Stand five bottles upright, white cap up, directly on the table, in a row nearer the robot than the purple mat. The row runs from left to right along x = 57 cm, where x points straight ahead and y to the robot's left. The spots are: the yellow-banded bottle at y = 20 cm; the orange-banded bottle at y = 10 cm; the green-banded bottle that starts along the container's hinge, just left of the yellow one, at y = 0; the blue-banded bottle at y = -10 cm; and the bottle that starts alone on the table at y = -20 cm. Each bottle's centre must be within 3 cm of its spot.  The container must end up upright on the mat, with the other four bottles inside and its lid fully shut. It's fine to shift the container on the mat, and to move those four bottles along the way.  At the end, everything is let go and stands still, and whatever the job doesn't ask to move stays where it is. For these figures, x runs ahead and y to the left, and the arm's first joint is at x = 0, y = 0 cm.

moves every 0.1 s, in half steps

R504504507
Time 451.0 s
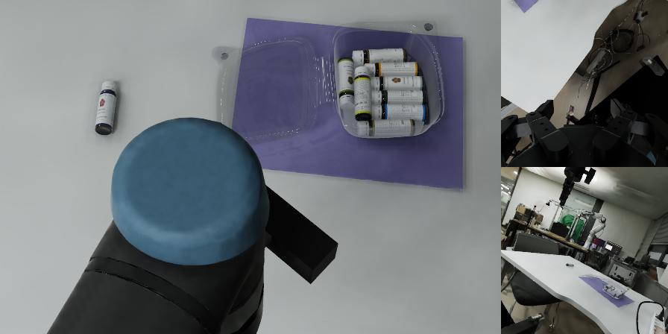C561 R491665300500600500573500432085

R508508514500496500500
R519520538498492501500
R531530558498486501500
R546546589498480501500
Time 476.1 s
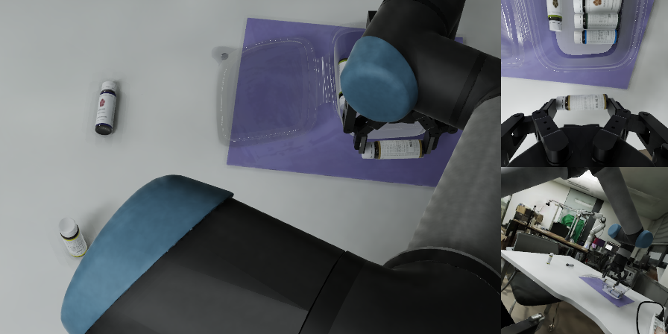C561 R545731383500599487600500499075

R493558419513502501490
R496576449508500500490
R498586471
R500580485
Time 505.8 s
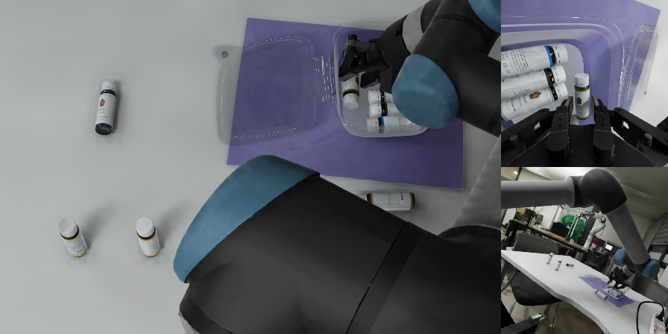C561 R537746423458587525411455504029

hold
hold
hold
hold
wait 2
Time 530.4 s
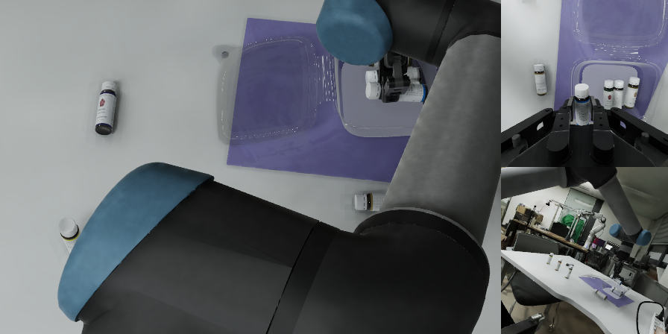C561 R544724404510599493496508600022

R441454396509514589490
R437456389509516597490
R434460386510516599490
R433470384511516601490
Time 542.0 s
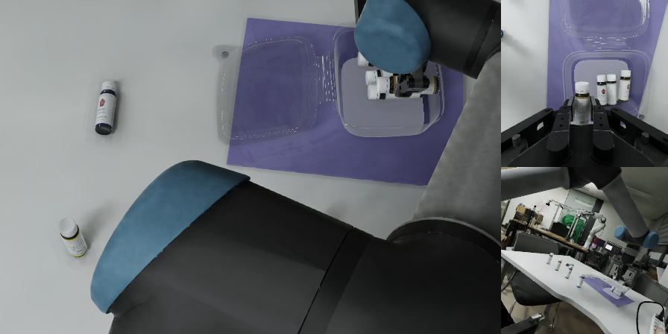C561 R549725407501600500501500600022

R502510520
R498510509
R497510503
R496510501
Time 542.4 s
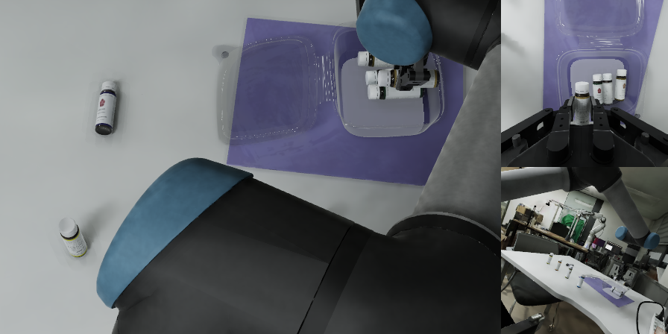C561 R549725409501600500501500600022

R496510501
R498510501
R498508499
R499506498
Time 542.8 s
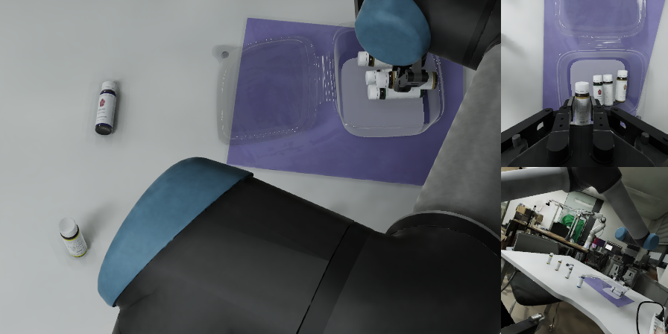C561 R549726409500600500501500600022

hold
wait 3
R498504499496502501490
R493510498492500500490
R481526493477500500490
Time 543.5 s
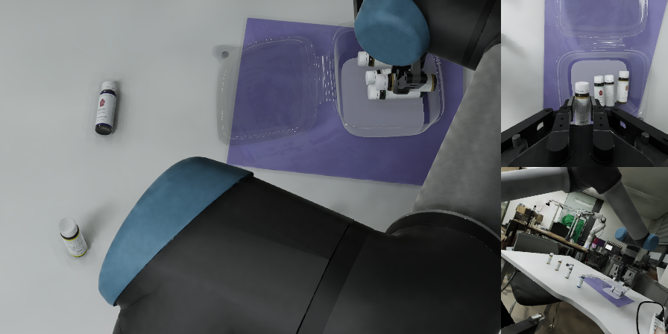C561 R549727409500600498501502600022

R472540491465500502490
R466554489459500502490
R464562490456500500490
R471570492465500500490
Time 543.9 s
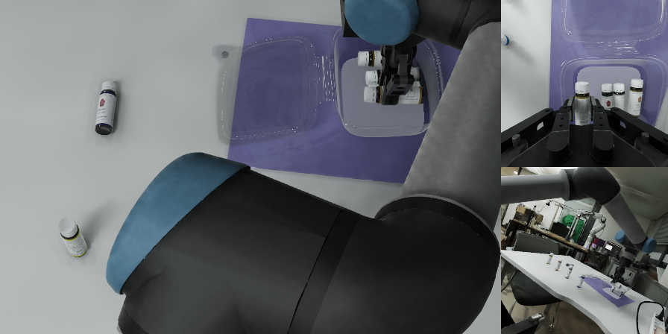C561 R545733408500598483501517598022

R479576493475500499490
R487572498485500500490
R494568500492500500490
R496554501
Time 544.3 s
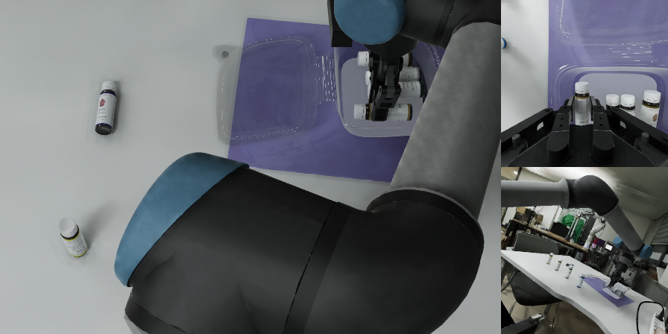C561 R543742407500597474501526597022

R499542502
R501526502
R501514502
R501506502
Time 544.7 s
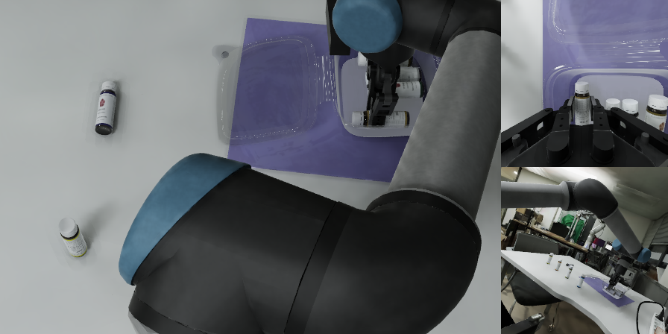C561 R543746407499596474501526596022

hold
hold
hold
R500502500500500500514
R500502500500500500510
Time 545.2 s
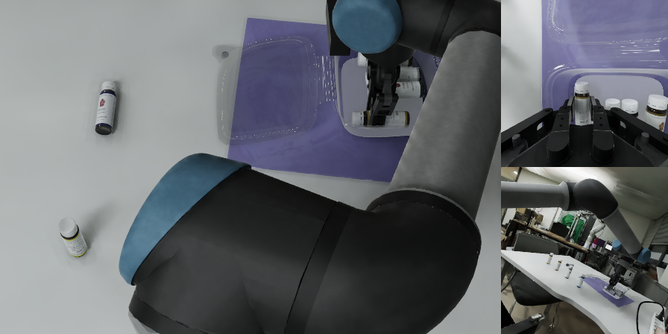C561 R543746407500597474501526597022

R500500500500500500510
R500500500500500500510
R500488500
R500476500
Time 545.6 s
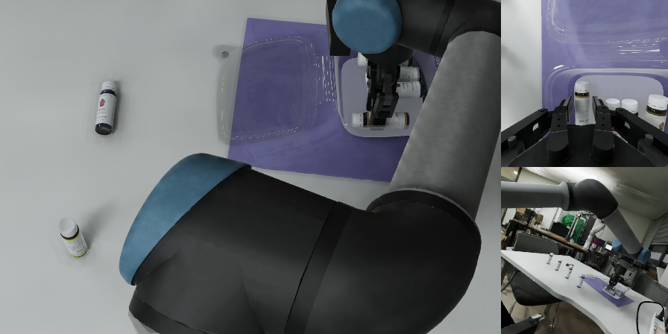C561 R543746407500597474501526597032

R500446500
R501418502
R503400503506500500540
R507392502512500499540
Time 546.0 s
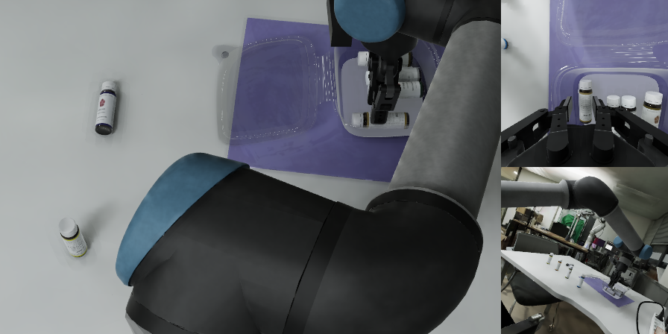C561 R543740407499596474501526596032

R515406502529500500540
R525422501546500499540
R529442500554500499538
R529454500556500498524
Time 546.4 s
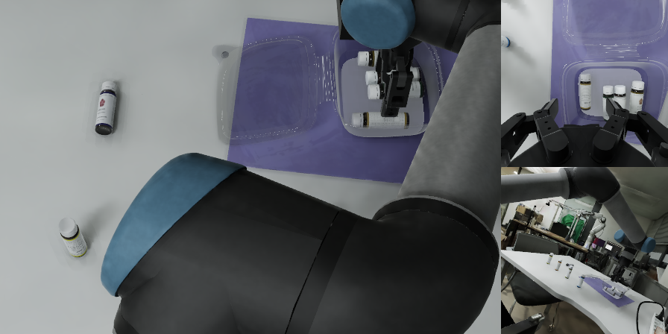C561 R545731407499599488501512599072

R525464499546500499513
R518472499535500498512
R514478498523500500500
R508482500515500500500
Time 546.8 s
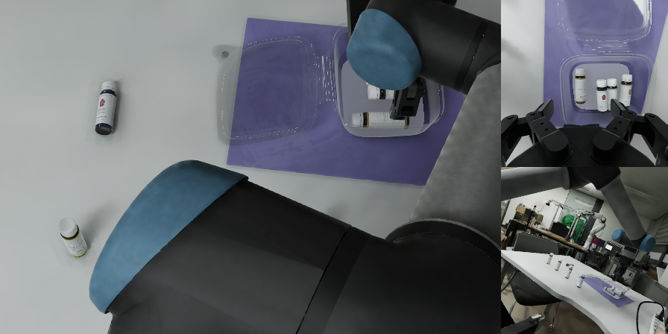C561 R547729407500600504501496600085

R506484500508500500500
R504486501
R504488501
R504488501
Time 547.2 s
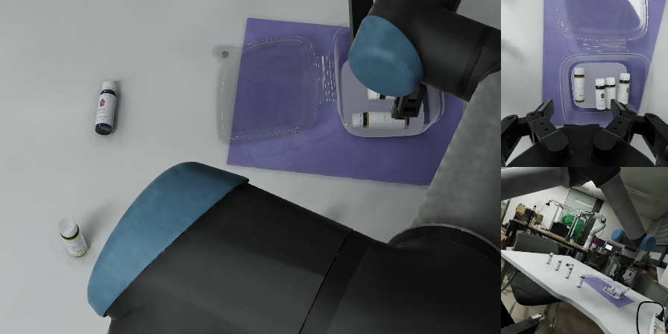C561 R547728407500600506501494600085

R502492499
R502494499
hold
hold
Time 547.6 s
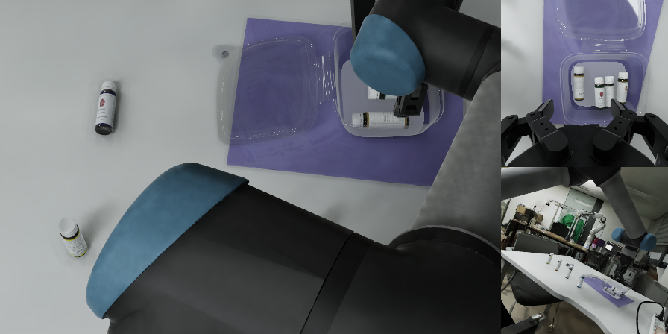C561 R548727407500600507501493600085

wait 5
R494502500506498498500
R487500498510496497500
R471496492524492495500
R455490488535486492500
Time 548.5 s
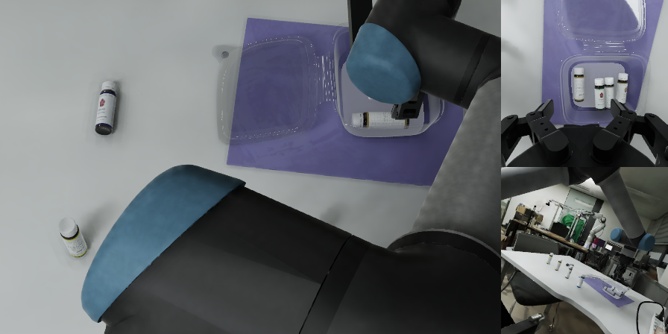C561 R547727406501599511500489599085

R430484481555480488500
R410478476568474484500
R388484472580470483500
R373490470588468481500
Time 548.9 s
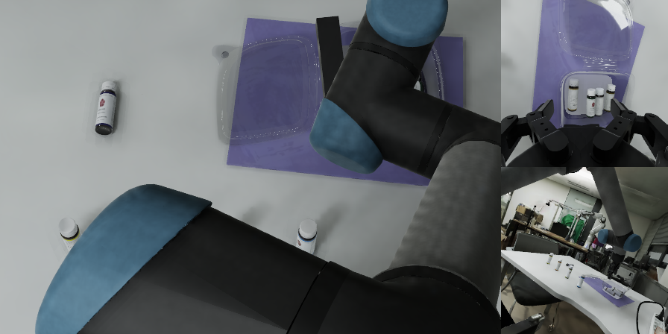C561 R539726405504595531492469595085

R364508471588468481500
R359522474586468481500
R366534476577472484500
R374542480568474484500
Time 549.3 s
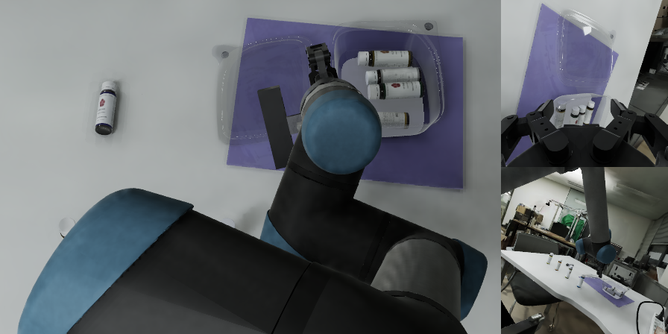C561 R522728402504574567475436573085

R397556490553480489500
R420566502539484491500
R445568518526490495500
R465568531514494498500
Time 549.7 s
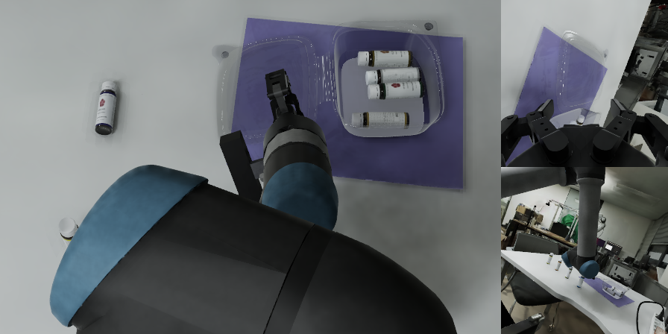C561 R513734402502561579468426559085

R481554541506496500500
R489538549
R495518541501506510500
R499502532501512518500
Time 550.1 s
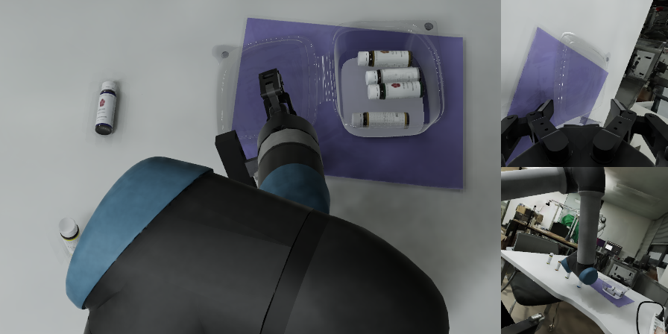C561 R511739408501559581468424556085

R502488520501522531500
R503478512501530539500
R508472506501534548500
R511464503500536550500
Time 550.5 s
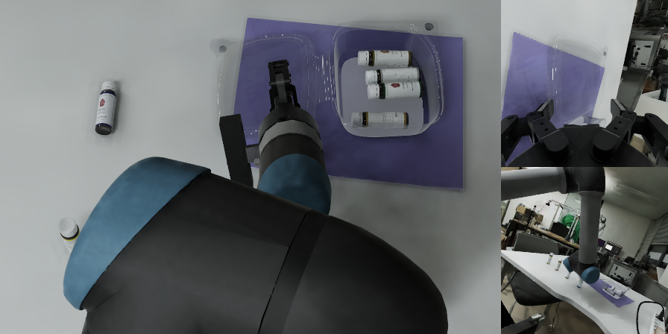C561 R511738409501559581486420559085

R515462502500538552500
R519460501501538554500
R525460499502542556500
R528460496501544560500
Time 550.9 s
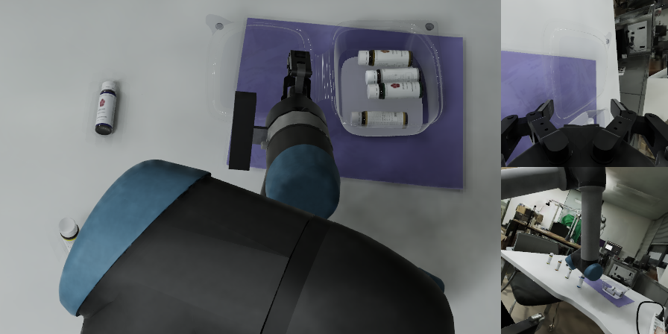C561 R513734410501559581510420559085

R538460493501550568500
R545462491501554575500
R551466487502558580500
R554470486501560583500
